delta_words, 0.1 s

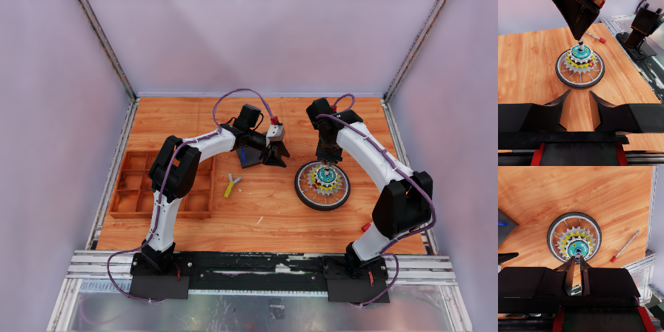R 249 782 483, 29 90 33, 92 -16 -36, 12. L 111 818 514, 92 27 -28, -29 -3 -96, 39. Camera 936, -2 86 51, 100 2 0

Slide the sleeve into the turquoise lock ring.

R right 2 down 3 near 1 tipaway 0 close 12 L right 0 tipaway 0
